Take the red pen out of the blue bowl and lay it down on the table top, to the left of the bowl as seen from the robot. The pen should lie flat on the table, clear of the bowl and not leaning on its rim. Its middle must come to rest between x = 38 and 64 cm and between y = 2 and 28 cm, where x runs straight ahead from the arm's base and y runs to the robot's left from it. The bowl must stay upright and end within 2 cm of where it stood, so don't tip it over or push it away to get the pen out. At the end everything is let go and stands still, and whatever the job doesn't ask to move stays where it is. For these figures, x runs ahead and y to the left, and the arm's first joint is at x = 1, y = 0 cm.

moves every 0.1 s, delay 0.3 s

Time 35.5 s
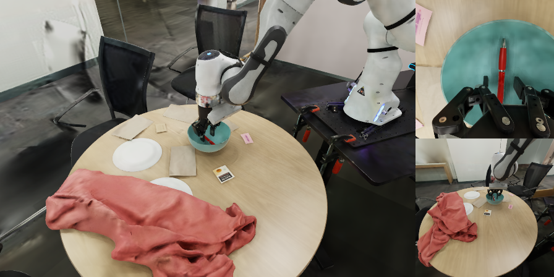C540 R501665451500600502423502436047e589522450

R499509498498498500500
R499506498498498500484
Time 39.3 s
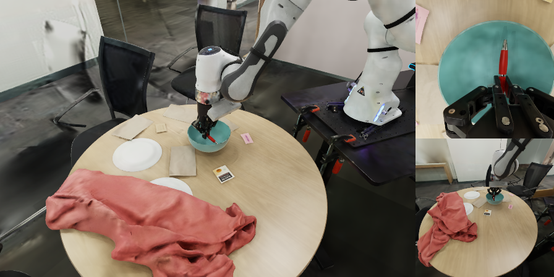C540 R499658449497600499425497434010e591517452

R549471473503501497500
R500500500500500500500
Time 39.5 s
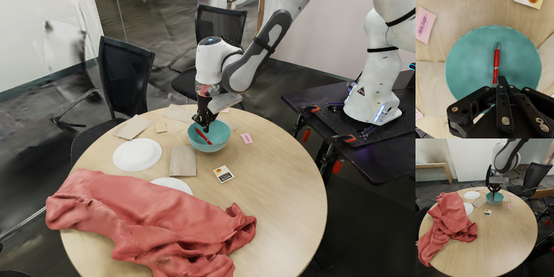C540 R500650447498600498425497434000e595512452

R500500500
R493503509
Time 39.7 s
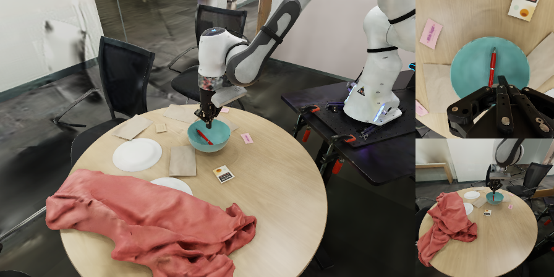C540 R505644442498600497426496433000e599508451

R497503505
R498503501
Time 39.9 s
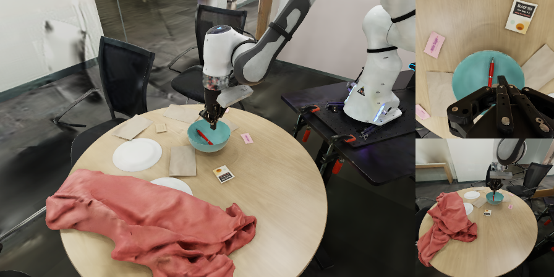C540 R505643440498600497426496433000e601506450

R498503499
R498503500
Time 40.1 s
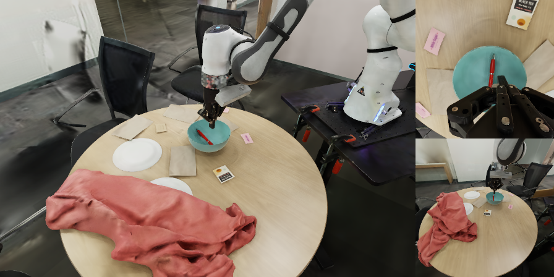C540 R505643442498600497425496434000e600506451

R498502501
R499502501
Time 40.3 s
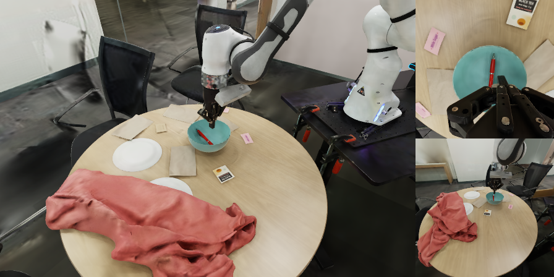C540 R505643442498600497425496433000e600506451

R499501501
hold
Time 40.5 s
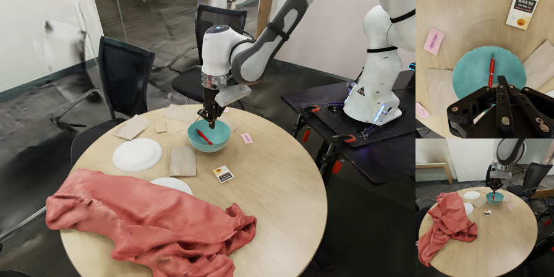C540 R505644441498600497426496433000e600507451

hold
hold
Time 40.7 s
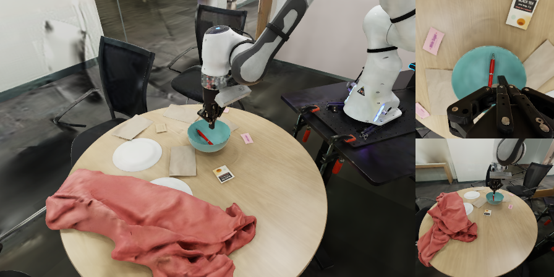C540 R505644441498600497426496433000e600507450

hold
hold
